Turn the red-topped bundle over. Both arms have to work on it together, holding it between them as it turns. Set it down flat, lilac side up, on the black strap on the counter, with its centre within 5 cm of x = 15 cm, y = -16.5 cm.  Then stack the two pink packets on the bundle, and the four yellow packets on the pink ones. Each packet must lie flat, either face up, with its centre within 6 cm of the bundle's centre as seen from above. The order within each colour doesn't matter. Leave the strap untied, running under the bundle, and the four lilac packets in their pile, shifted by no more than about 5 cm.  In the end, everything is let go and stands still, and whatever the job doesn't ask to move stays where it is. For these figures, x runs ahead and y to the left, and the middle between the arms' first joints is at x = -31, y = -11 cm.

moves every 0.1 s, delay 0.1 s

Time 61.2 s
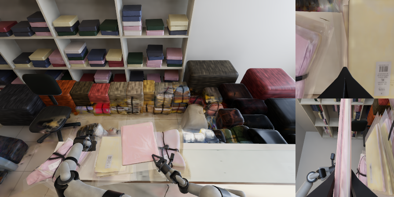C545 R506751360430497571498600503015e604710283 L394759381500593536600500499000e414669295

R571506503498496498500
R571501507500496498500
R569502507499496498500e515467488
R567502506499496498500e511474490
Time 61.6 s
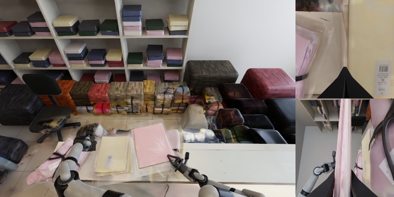C545 R532751361425498566499600502015e612696277 L394759381500593536600500499000e414669295

R564507504499497499500
R561512502498496499500
R553524504498497499500
R545536503499498499500
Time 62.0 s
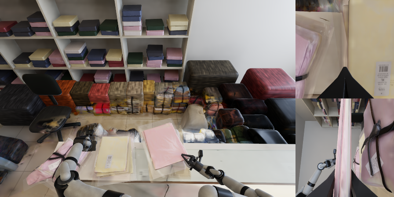C545 R556755363421498561500600503015e614693276 L394759381500593536600500499000e414669295

R523539501
R504535498
R495520499498499503500
R500514500
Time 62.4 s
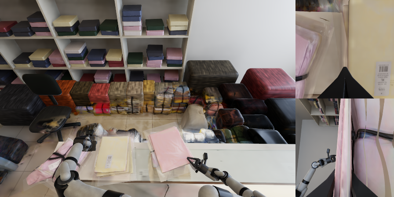C545 R560768362420498559499600502015e612700278 L394759381500593536600500499000e414669295

R504508501
R505505501
R505503500
R505503500
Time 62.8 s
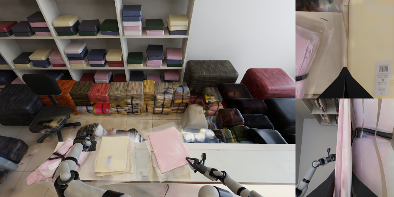C545 R560769363419498559498600502015e611703278 L394759381500593536600500499000e414669295

R505503500
R504503500
R504503500
R503501500
hold
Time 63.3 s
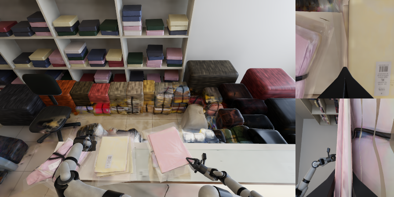C545 R561769363420498559499600502015e611702278 L394759381500593536600500499000e414669295

hold
hold
R501500500500501499526
R500500500500500500526
R500501499500500500516
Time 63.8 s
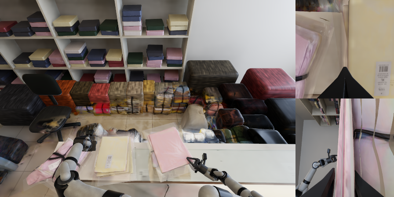C545 R562769363420498560499600501038e611702278 L394759381500593536600500499000e414669295

R497500499
R497501499
R498501499
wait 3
R506500495
R514500490
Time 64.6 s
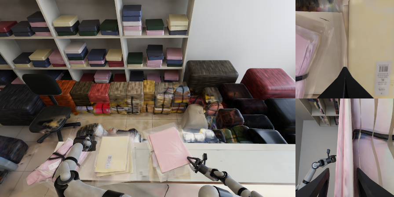C545 R562770363420498560499600501039e612701277 L394759381500593536600500499000e414669295

R525501482
R533501477
R523474485
R511448494
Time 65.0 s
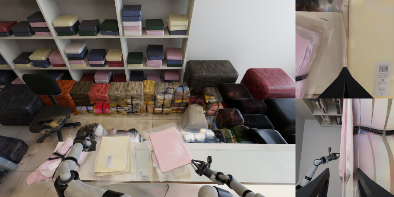C545 R571768355421498561499600501039e614695275 L394759381500593536600500499000e414669295

R488443500
R476457502
R448476493
R428484489
